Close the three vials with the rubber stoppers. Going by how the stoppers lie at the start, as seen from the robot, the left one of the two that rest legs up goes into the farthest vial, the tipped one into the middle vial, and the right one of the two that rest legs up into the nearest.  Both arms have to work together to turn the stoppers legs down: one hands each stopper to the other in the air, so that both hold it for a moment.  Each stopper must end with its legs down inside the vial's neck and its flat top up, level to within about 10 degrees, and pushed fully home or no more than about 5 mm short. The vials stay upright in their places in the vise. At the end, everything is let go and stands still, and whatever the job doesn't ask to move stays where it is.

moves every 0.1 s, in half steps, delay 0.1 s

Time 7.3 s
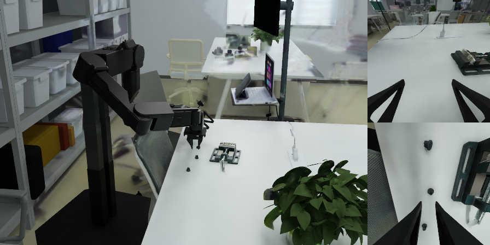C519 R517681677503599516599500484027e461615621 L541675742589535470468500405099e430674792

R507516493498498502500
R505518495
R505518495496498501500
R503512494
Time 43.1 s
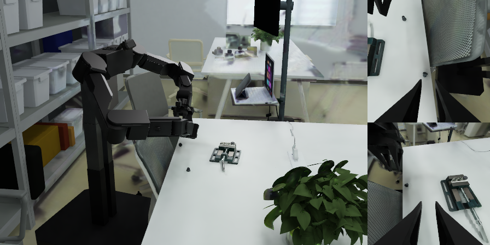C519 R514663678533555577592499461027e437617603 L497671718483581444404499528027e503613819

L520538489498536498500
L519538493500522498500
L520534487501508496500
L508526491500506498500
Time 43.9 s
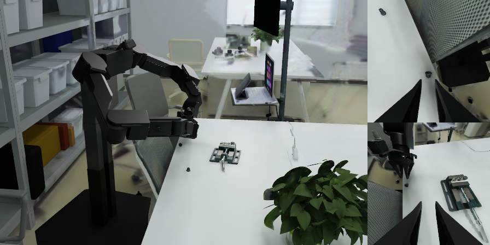C519 R514663678533555577592499461027e437617603 L501683718471581450413500550027e507615811

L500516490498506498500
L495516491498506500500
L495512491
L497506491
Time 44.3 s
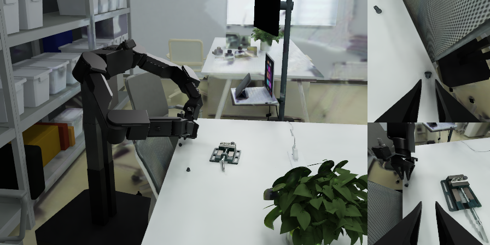C519 R514663678533555577592499461027e437617603 L501686718470581450415500552027e508616810

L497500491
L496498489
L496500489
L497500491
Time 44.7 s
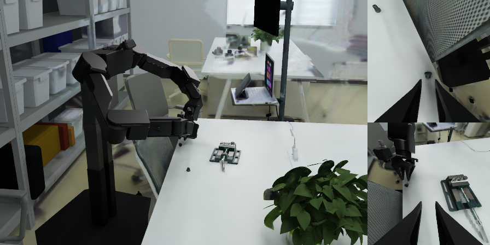C519 R514663678533555577592499461027e437617603 L500686717469581450415500552027e508616810

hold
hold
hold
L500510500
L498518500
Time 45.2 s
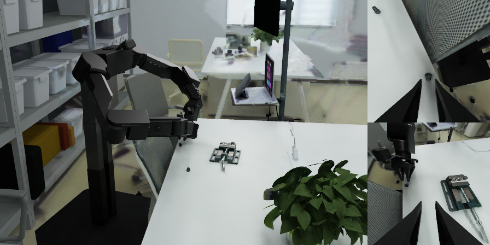C519 R514663678533555577592499461027e437617603 L500686716470581450415501553027e508617809

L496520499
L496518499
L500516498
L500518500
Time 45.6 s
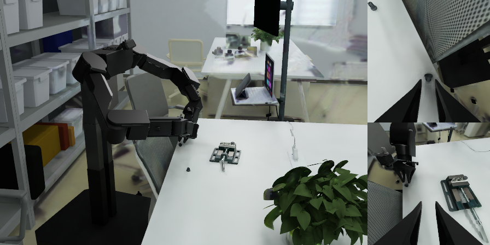C519 R514663678533555577592499461027e437617603 L500690716470581450415501553027e507618808

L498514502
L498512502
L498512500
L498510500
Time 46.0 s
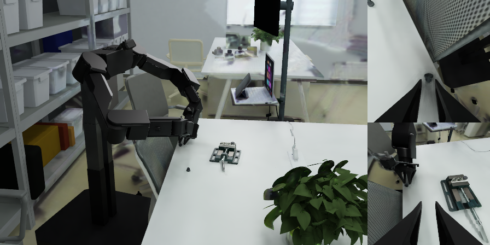C519 R514663678533555577592499461027e437617603 L500692716470581450415501553027e507619808

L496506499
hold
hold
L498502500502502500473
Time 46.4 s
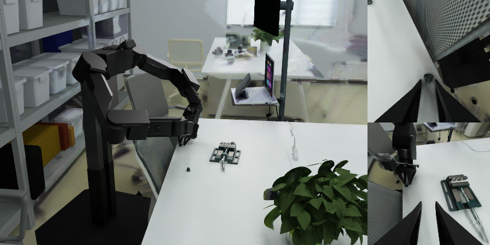C519 R514663678533555577592499461027e437617603 L500693716470581450415501553027e507620807

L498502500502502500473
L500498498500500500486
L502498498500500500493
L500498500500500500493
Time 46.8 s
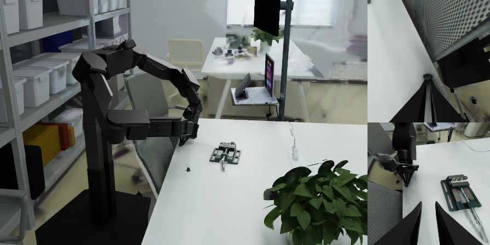C519 R514663678533555577592499461027e437617603 L500693716469581450415500553007e507620807

L502498500500500500493
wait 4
R502492502502504500508 L508472491495500503493
R503482505504510499508 L514444480491500505493
R498480510504508499505 L524438478490500500493
R492476513505506497500 L532438467485502505493
R496472513507510495500 L531442459480502513493
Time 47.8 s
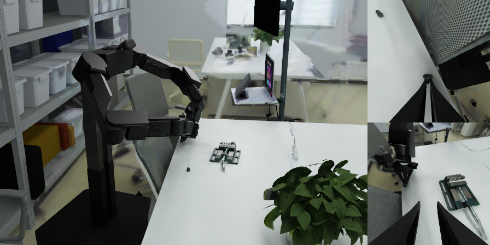C519 R515662678537554575590500456034e435618603 L501685713464577447416499554007e509617806

R491474515507508497500 L544454457482498509493
R491474515507506497500 L546454457482498509493
R495472515507508495500 L544452455480498511493
R496474513505508497500 L546454455480498509493
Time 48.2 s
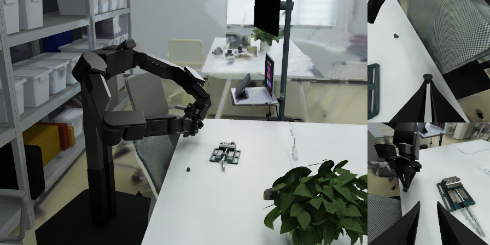C519 R516658680544551574586499449034e433619602 L506676705456565438417498556007e511616801

R497478520505506497500 L546452457480498509493
R502478523507506495500 L546456459482498509493
R501480527507506497500 L545458461484498507493
R496486522 L533474473491498505493
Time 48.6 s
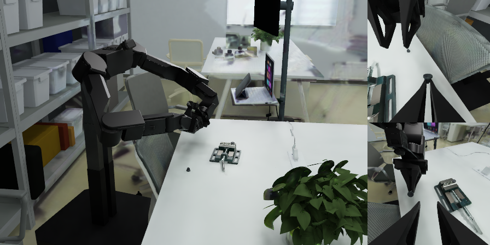C519 R517656681550549572582499443034e432620602 L513667697450552430418499557007e514615795

R497488528 L528478480491498503493e501506482
R503492527 L523478484491498505493e501506484
R506496525 L522474477489496506493
R505500517 L515484482493500505493
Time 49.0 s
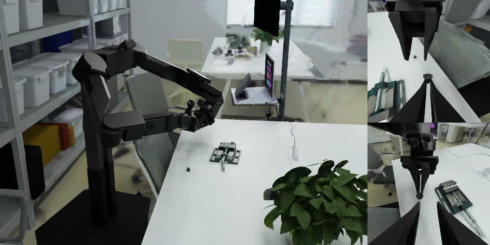C519 R518655684550547572582500443034e432622603 L517662693449545427418500557007e515615790

R504500513 L515488486493500503493
R507502509500502498500 L518486487494498501493
R507504509 L516482489
R504504511 L516482489496498501493
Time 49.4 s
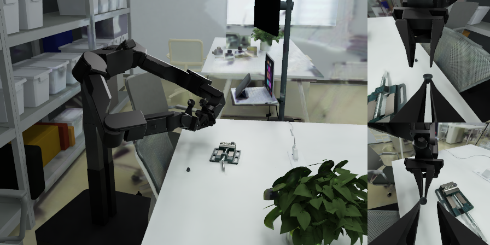C519 R518655685551547572582499443034e434622604 L519661691447541426418499558007e515616787

R505502509 L512480488494500501493
R505502507 L512486490e508482489
R503502505 L509490493e507482495
R503502505 L506496501
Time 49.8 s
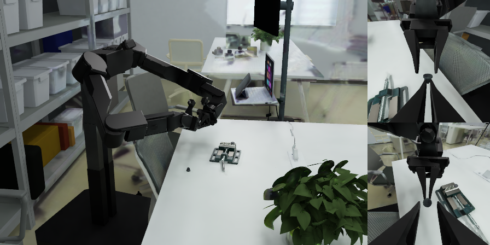C519 R519655687551547572582499443034e434623604 L520658689446538425418500558007e516615785

R504502503 L504498501
R504502503
hold
hold
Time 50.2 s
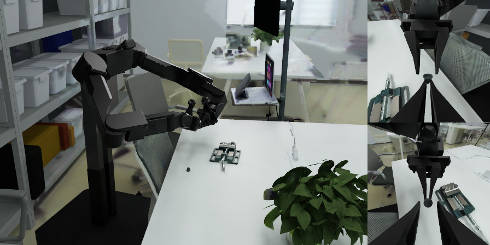C519 R519655687551546572582499443034e435623605 L520658689447539425419500558007e516614785

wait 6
R501504504
R503508507
R501506506
R500504502
hold
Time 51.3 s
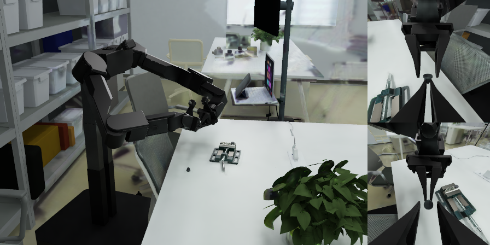C519 R520656688551546572582499442034e435624605 L520658689447539425418500558007e516613785

hold
R498502500500500502466
R498502500500500502466
R498500500502500500480
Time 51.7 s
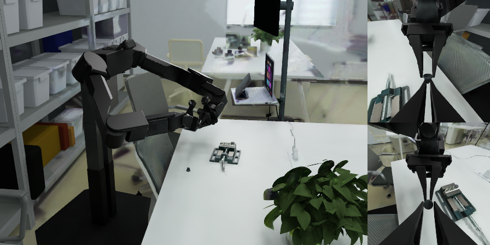C519 R520656688551546572582499442017e435624606 L521658689447539425418500558007e516613785

R498500500500500500487
R498502500500500502488
R498500500500500500488
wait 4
L498500500500500502522
L500500500498500502522
L500502502500500500517
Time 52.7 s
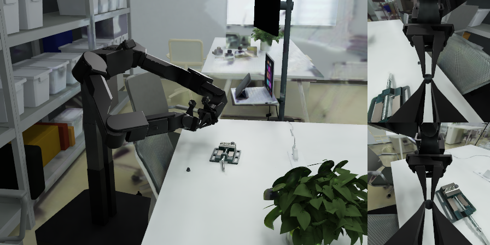C519 R520656688551546572582499442014e435624606 L521658688447538424418500557018e516613785

L502506502
hold
hold
hold
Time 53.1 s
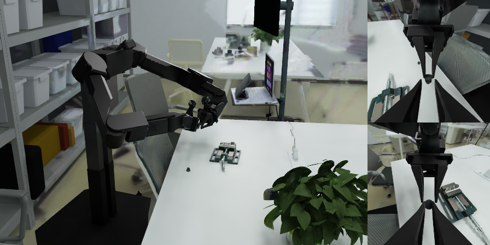C519 R520656688551546572582500442014e435624606 L521658688447538424418500557027e516614785

R513490494497510508490 L511506520493496503500
R524482488491518515490 L521510540489492504500
R535482506489518514490 L522512547486484508500
R551484523489520514490 L520510548486482510500
R557488532489520516490 L507502540482486509500
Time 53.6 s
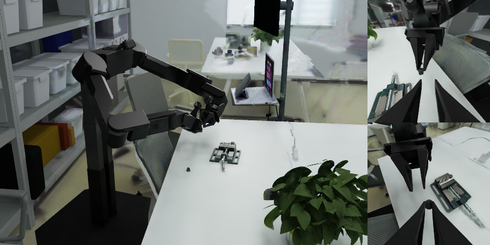C519 R525659685554559559571505430014e438624607 L524658694451529418414502552027e514616791

R557496522489522518490 L501496529481488507500
R561504511487524518490 L501494529481486507500
R561508509486524520490 L504498533483486507500
R563508513486524520490 L502498537483486507500
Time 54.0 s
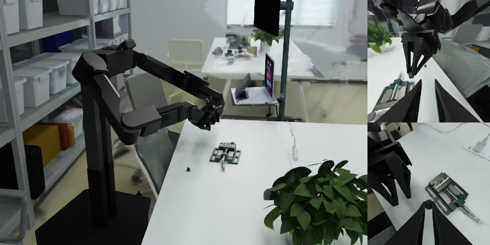C519 R535660688554572544557508418014e450624616 L527657700459514410409503542027e510621799

R563506511485526518490 L502498533483486507500
R563508509484526520490 L500496533482488509500
R564508507484526520490 L505496531483486507500
R566508505484528520490 L504496533481486507500
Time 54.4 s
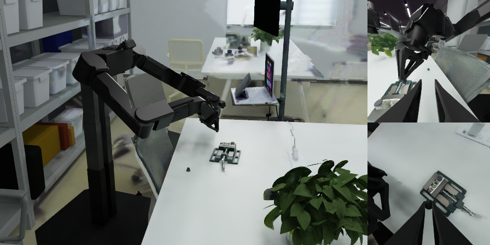C519 R545663691547584528540507409014e463622628 L529656706469499405405503531027e505625806

R561508500485526518490 L500496533483488507500
R543504495488516510490 L499502520491492505500
R528512491491510505490 L498498514493496503500
R518522489493508505490 L498492510491496503500
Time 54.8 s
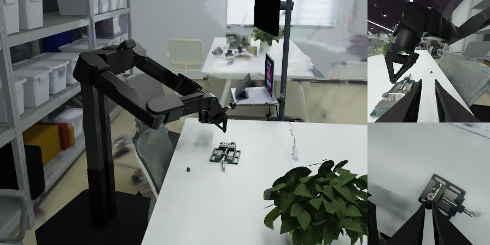C519 R554665694541590516528504404014e472617640 L530656711477489403403501523027e502628810

R516526489495508505490 L498496512493496503500
R514518498495504503490 L496498511495498503500
R512514502498504502490 L498496510496498501500
R511514498 L499496508496496501500
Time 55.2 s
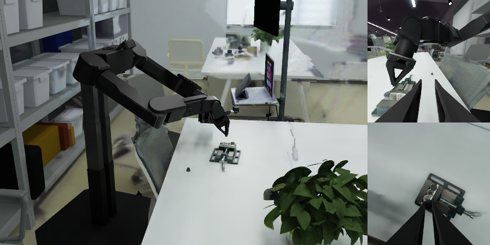C519 R556669693539591512523503403014e474617643 L531656712479484403402501521027e500629811

R511514498498504502490 L499498508
R511512498 L494498509496498501500
R510510502496502501490 L497496508
R507506497 L495500507
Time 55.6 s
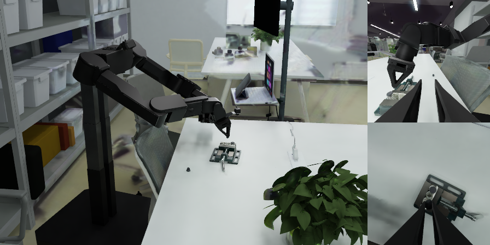C519 R558671692538592510521502402014e475617645 L531655713482482403402500518027e500629812

R504502499 L495498505
R505498497 L495498503
R504498499 L495498503
R504498499 L495498503
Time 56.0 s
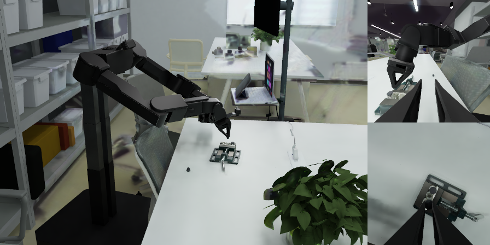C519 R558672693538592509520501402014e475617646 L531655714482481403402500518027e499629812

R504498499 L498500502
hold
hold
hold
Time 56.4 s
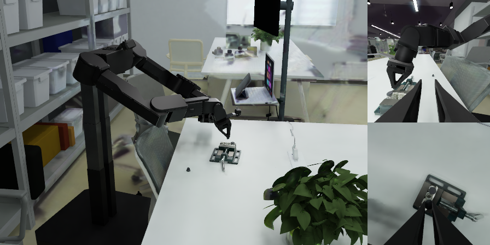C519 R558672692538592509520501402014e475617646 L531655714482481403402500518027e499629813

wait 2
R502506500
R502512500
R502514500
R502514500
R500518500
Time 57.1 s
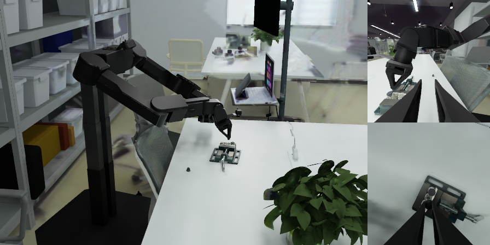C519 R559673692539592508520500402014e476618647 L531655714482481403402500518027e499629813

R498520502
R496518501
R495512503
R498506502
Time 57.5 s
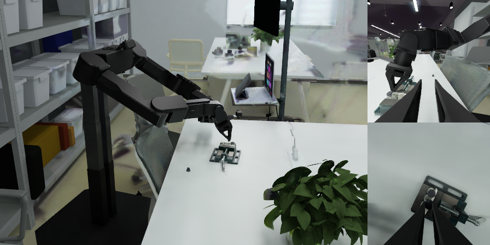C519 R559675692539592508519500402014e476618648 L531655714482481403402500518027e499629813

R498506502
R498504502
R498504502
R498504502
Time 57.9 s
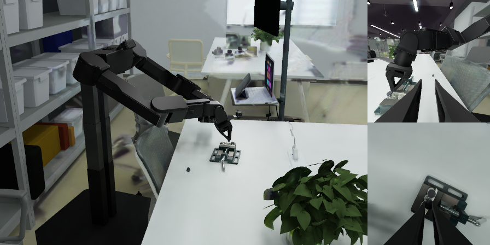C519 R559675692538592508520500402014e476618648 L531655714482481403402500518027e499629813

hold
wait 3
R498500500
R496504499
R496504497
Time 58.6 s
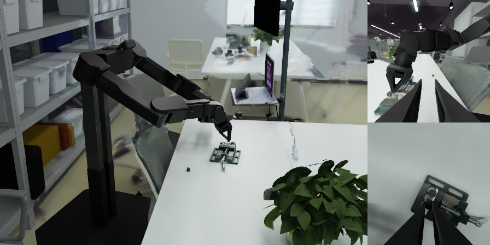C519 R559676692538592508520500402014e475619648 L531655714482481403402500518027e499629813

hold
hold
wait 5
R500496502
hold
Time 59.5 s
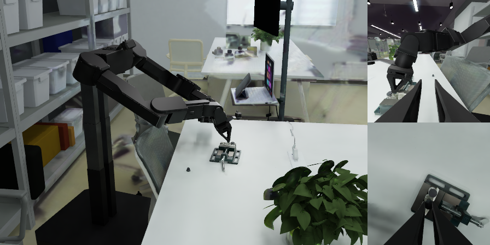C519 R559676692538592508520501402014e475619648 L531655714482481403402500518027e499629813

hold
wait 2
R500502500
R502506500
R500508500
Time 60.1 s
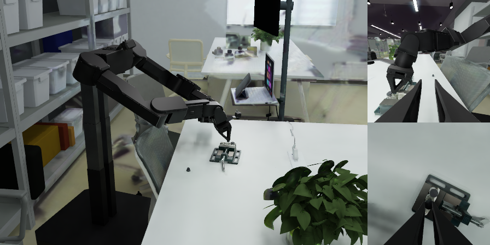C519 R559676693538592509520501402014e475619648 L531655714482481403402500518027e499629813

R500512500
R500514502
R498518500
R497524495
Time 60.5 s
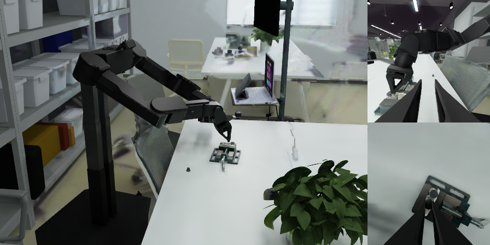C519 R559676693539591509520501402014e475619648 L531655714482481403402500518027e499629813

R497528495
R494528497
R496524499
R498518500
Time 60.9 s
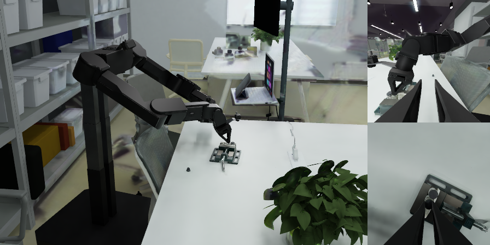C519 R559679692539591509520501402014e475620648 L531655714482481403402500518027e499629813

R496516499
R496516499
R496516499
R496516499
R496516499
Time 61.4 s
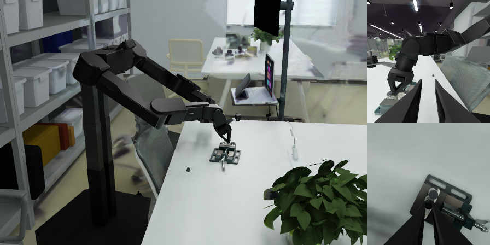C519 R559679693539592509520500402014e475620648 L531655714482481403402500518027e499629813

R496512499
R496508499
R496508499
R496508499
R496508499
R496508499
R496508499
R496510499
R496508499
R496508499
R496508499
R498504500500500502529
R500500500500500502529
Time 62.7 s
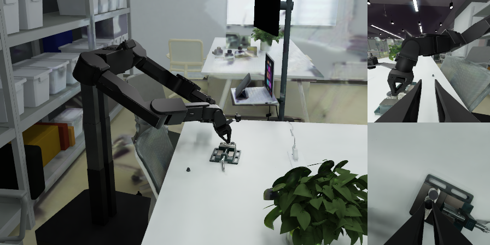C519 R559680693539592508520500402016e475621649 L531655714482481403402500518027e499629813

R500500498500500502523
R501496494500502500506
R503478496
R504466499
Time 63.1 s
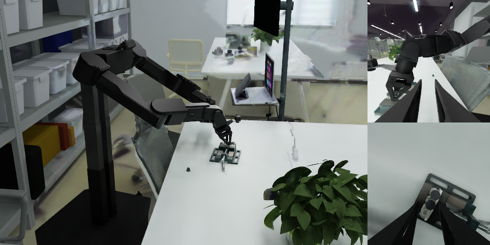C519 R558681693538592508520500402041e475621649 L531655714482481403402500518027e499629813

R492444488498488500500
R476428474496478501500
R470440450494470499500
R464458447494464501500
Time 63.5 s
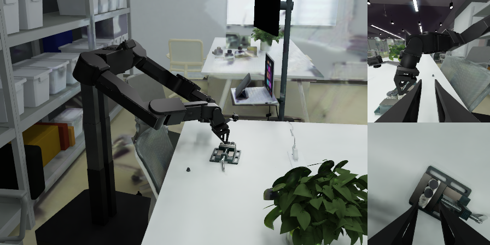C519 R553677689532594509529499404042e473619643 L531655714482481403402500518027e499629813

R452480451493462505500
R451482453491464505500
R456476452491464503500
R458474452493462503500
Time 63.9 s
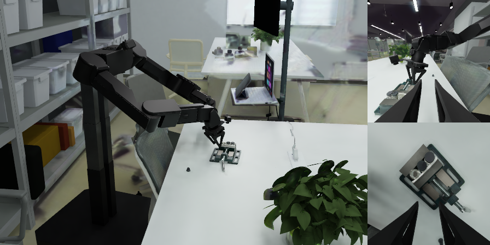C519 R543678679524596511553496416042e467616630 L531655714482481403402500518027e499629813

R454476449491464505500
R455478445491466505500
R454480451493464503500
R456480450491464503500
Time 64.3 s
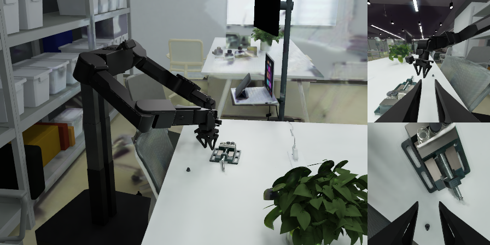C519 R532678669515598511574496433042e462611621 L531655714482481403402500518027e499629813

R456480448491464505500
R458478448491464503500
R458480448491466503500
R455482445489464504500
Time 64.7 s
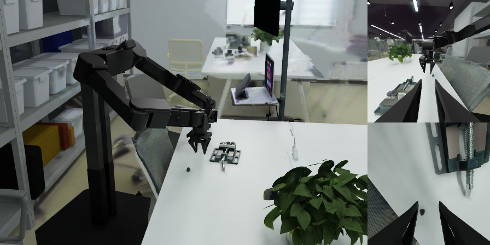C519 R521679658507599508589498455042e457607614 L531655714482481403402500518027e499629813

R460484450491466503500
R467482458494472501500
R475480469494478501500
R487490482496484499500
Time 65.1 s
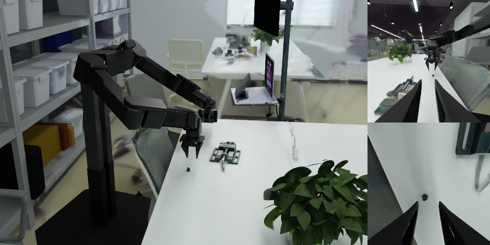C519 R511680649500600503597501475042e453604609 L531655714482481403402500518027e499629813

R497498491499488496500
R497504493498492498500
R497504491
R497504491498496498500
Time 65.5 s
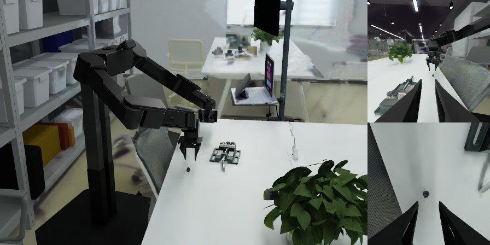C519 R510681647501600501599499483042e453603609 L531655714482481403402500518027e499629813

R493506491500496500500
R495506491500496500500
R498506486
R496504489498498500500
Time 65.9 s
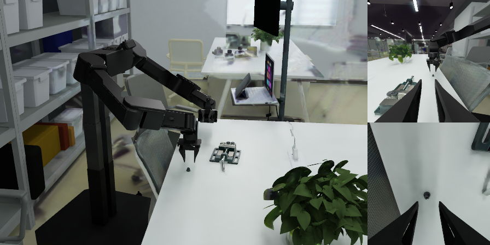C519 R509684646501600501599499486042e452604609 L531655714482481403402500518027e499629813

R497500491
R501494494
R503492492
R503492492
